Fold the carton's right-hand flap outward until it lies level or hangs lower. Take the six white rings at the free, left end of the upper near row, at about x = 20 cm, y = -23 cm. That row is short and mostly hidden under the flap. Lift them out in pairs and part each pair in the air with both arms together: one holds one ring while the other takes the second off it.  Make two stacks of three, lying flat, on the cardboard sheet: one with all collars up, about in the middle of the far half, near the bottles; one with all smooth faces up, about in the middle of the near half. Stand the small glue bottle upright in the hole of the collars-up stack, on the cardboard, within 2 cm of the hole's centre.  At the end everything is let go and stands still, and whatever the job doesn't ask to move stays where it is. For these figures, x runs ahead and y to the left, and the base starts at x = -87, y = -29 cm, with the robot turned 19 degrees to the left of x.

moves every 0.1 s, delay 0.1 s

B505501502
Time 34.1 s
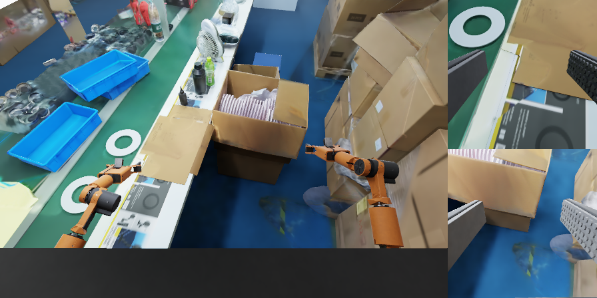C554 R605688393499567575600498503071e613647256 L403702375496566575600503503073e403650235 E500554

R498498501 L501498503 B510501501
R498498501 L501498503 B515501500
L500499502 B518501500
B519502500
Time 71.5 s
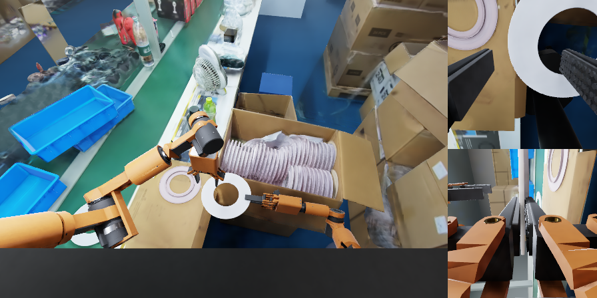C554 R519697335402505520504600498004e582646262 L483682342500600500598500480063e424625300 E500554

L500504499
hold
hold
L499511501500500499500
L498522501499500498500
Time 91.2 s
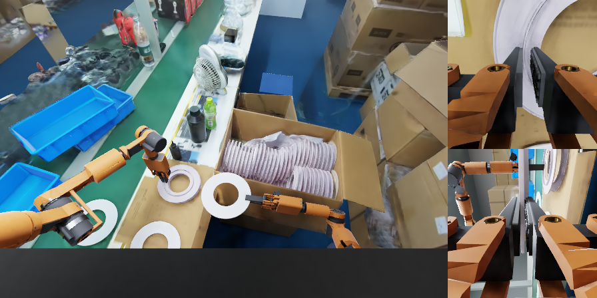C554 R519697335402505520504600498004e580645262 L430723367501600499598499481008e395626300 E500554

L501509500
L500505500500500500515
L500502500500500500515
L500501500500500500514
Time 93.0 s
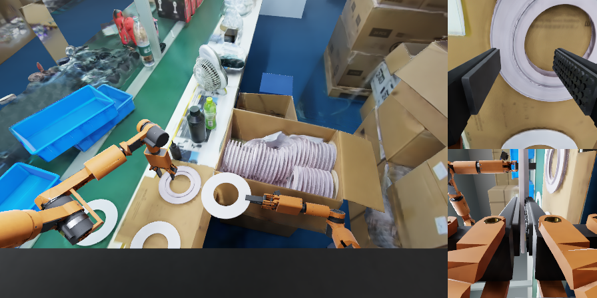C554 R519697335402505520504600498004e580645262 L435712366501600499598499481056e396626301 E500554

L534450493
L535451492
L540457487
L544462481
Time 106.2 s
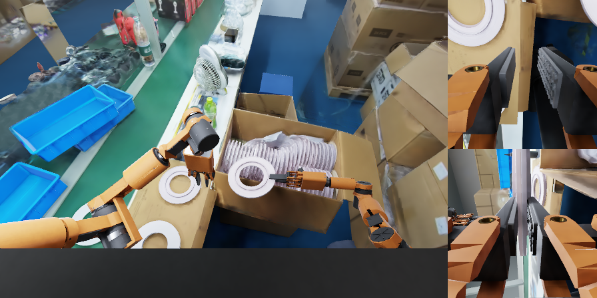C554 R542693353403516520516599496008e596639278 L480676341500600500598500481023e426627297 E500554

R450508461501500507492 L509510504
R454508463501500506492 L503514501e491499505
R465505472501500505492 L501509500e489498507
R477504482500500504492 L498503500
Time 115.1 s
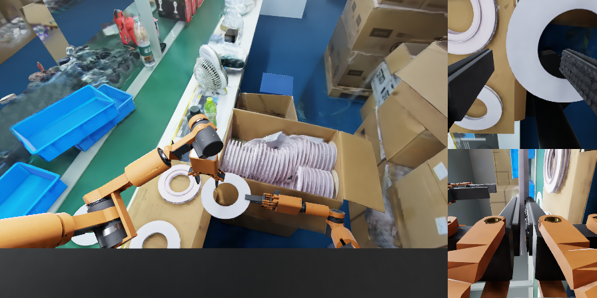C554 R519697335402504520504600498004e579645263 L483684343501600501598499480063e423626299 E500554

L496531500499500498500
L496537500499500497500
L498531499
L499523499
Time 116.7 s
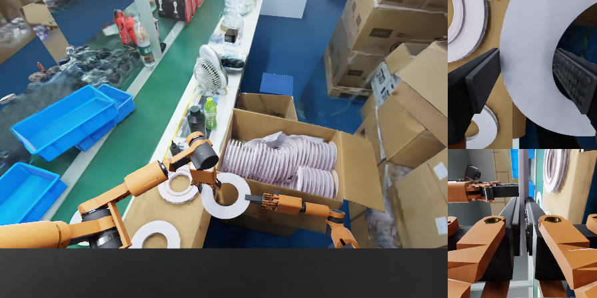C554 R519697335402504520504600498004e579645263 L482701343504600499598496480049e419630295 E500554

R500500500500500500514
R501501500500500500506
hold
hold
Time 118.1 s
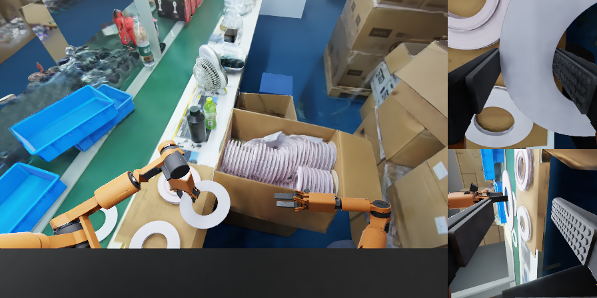C554 R547692330408535519534594492057e579647255 L459704335503600499593497465049e399637287 E500554

R518495496498500490500 L444517466500522502490
R508498498499500495500 L444519466500520502490e448505464
R502500500 L444520466500518502490e451504458
L448524469500511501490
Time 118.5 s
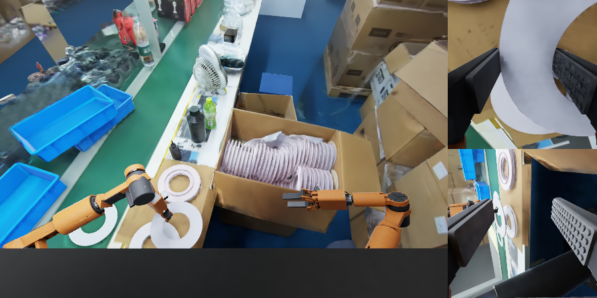C554 R554690329414547518546588491057e580647253 L436711320500600500578499437049e376639273 E500554

L452526474500505500490
L465521481
L476515487e486500478
L489508494e497502487
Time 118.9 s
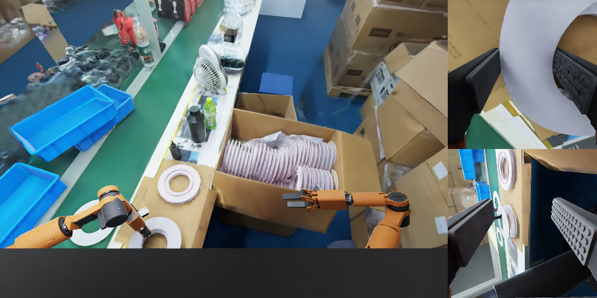C554 R554690329414547518546588491057e580647253 L418720311500600499573500431049e361638261 E500554

L497503497
hold
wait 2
L500506499
L501511499
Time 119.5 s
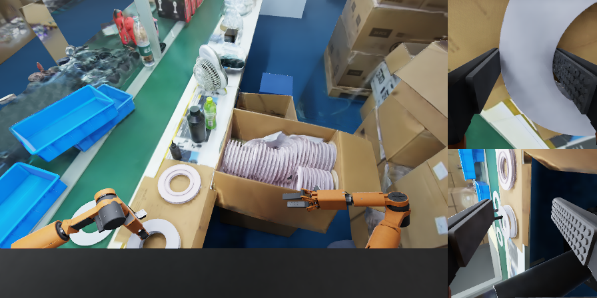C554 R554690329414547518546588491057e580647253 L417721309500600500573499431049e360638258 E500554

L500511499
L500510500
L500506500500500500514
L500501500500500500514
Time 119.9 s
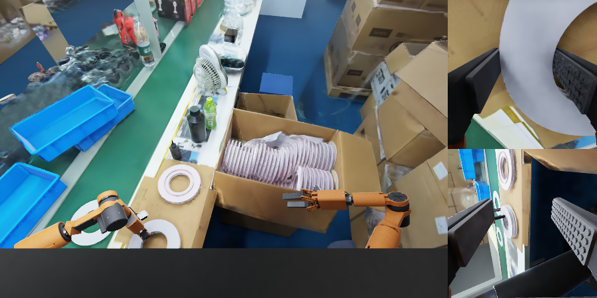C554 R554690329414547518546588491057e580647253 L417725310500600500572500431049e361639257 E500554

L500500500500500500513
L500501500500500500506
hold
hold
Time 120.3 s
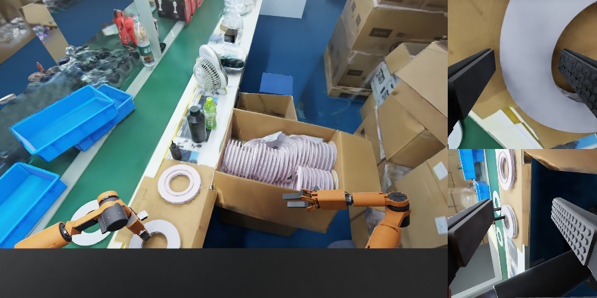C554 R554690329414547518546588491057e580647253 L417725310500600500573500431060e361639257 E500554

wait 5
L500490501
L500481501
L504476514
L506475527
L510473545
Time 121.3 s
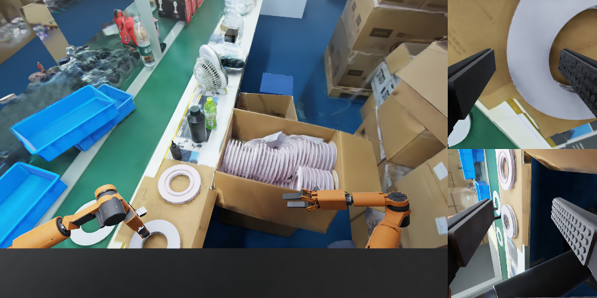C554 R554690329414547518546588491057e580647253 L418718313500600499572499431060e362638262 E500554

L513473556
L516473561502498499500
L515473561504496498500
L515474562507493497500
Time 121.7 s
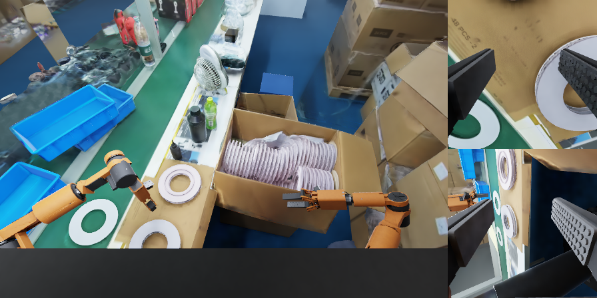C554 R554690329414547518546588491057e580647253 L423707336501600501574500432060e370634279 E500554

L516476563510490495500
L516478563514486493500e518500510
L515480563517483492500e518506502
L514482560518482491500
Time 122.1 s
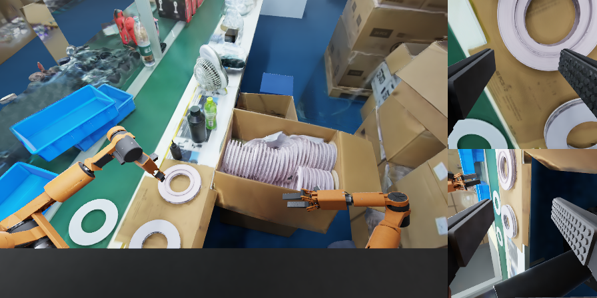C554 R554690329414547518546588491057e580647253 L429697363507598519585504447060e377632287 E500554

L514483557519481491500
L513485553518482491500
L513486550517483492500
L508490536512487494500
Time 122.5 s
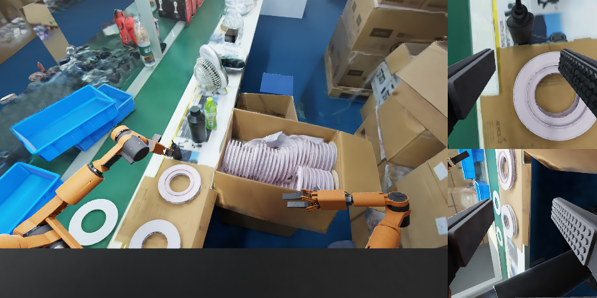C554 R554690329414547518546588491057e580647253 L434690387510587547596503474060e385636285 E500554

L507493524508492496500
L503497512504496498500
L501500503
hold
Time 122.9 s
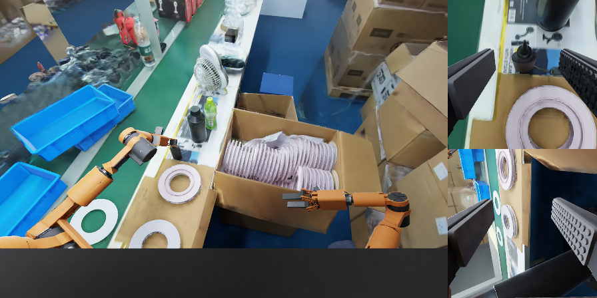C554 R554690329414547518546588491057e580647253 L437687396509582557599500484060e390637284 E500554

hold
hold
L501506503
L501512506
L501522512
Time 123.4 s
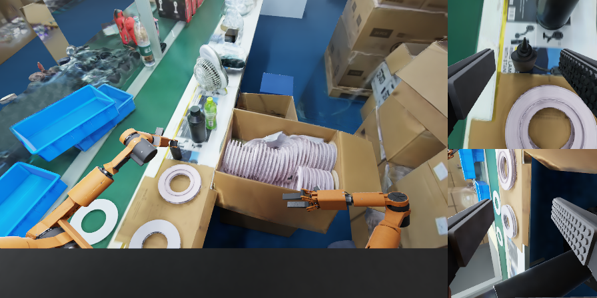C554 R554690329414547518546588491057e580647253 L437690396509582557599500484060e391637284 E500554

L502531517
L502529517
L503523516
L502517513
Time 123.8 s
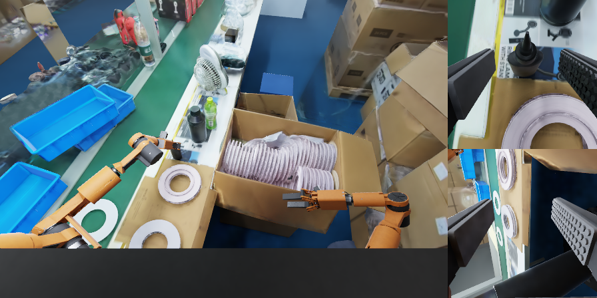C554 R554690329414547518546588491057e580647253 L437701402509582557599500484060e394636287 E500554

L502512509
L501506505500501500460
L501501502500501500460
L500500500500500500460
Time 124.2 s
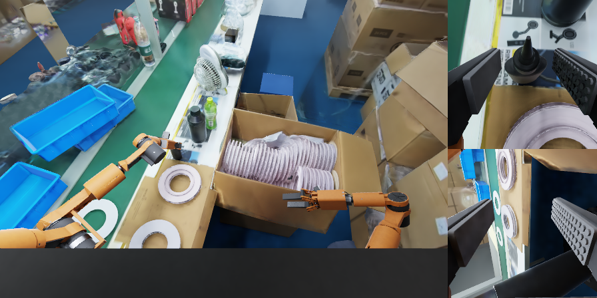C554 R554690329414547518546588491057e580647253 L438705406509582557599500484041e396635289 E500554

L500501500500500500470
L500500500500500500476
L500500500500500500476
L500501500500500500476
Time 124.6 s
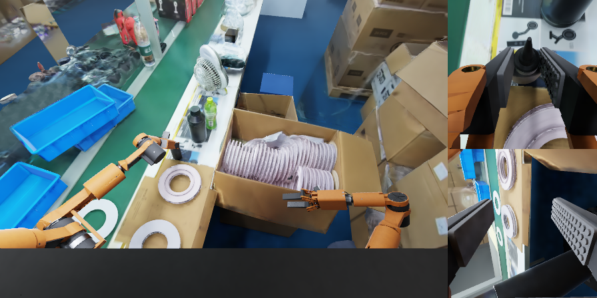C554 R554690329414547518546588491057e580647253 L438705406509582557599500484025e396635289 E500554

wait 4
L500491500
L500483500
L501472499
L501463499
L503471488
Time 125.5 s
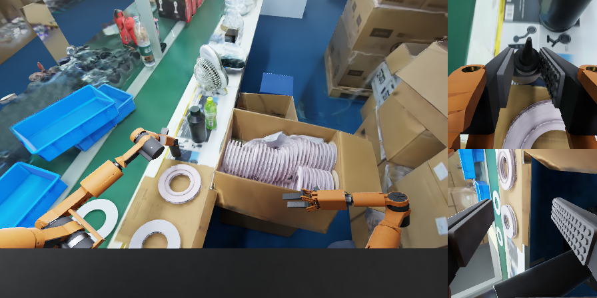C554 R554690329414547518546588491057e580647253 L438697405509582556599500484025e395635289 E500554

L505483478
L509494461
L511499449
L513502442
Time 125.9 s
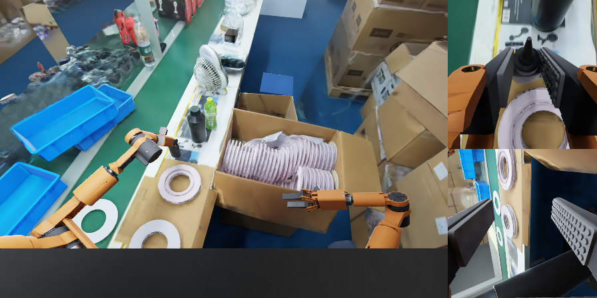C554 R554690329414547518546588491057e580647253 L441689394509582557599500484025e393638283 E500554

L513501441
L511504451
L508506460e507513467
L505518476e506509475
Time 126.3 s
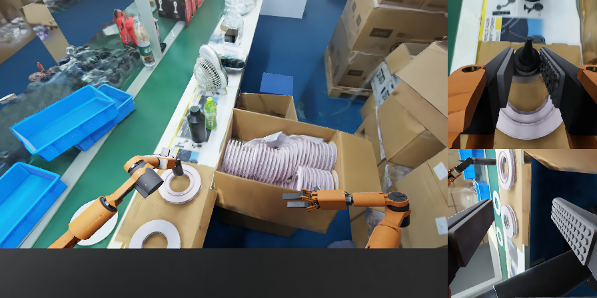C554 R554690329414547518546588491057e580647253 L446690371509582556599500484025e393646267 E500554

L503529489
L501528496
L500523499
L499516500
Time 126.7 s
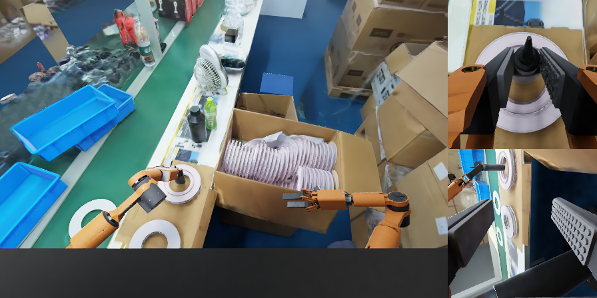C554 R554690329414547518546588491057e580647253 L447700367510582556599500483025e394648260 E500554

L499511500
L500506500
hold
hold
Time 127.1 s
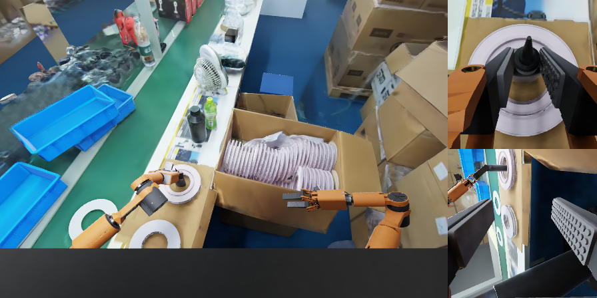C554 R554690329414547518546588491057e580647253 L447704366509582556599500483025e394649258 E500554

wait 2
L500500500500500500534
L500500500500500500534
L500500500500500500531
L500500500500500500512
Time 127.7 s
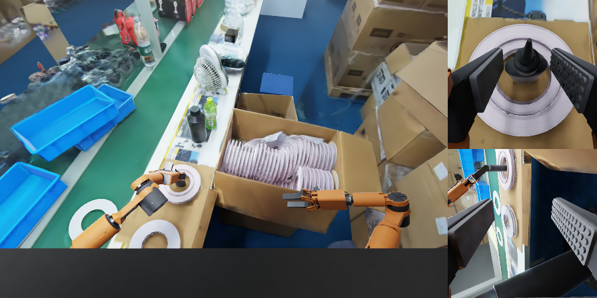C554 R554690329414547518546588491057e580647253 L447704366509582556599500483051e394649258 E500554

hold
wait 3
L499492494
L498483488
L496470479
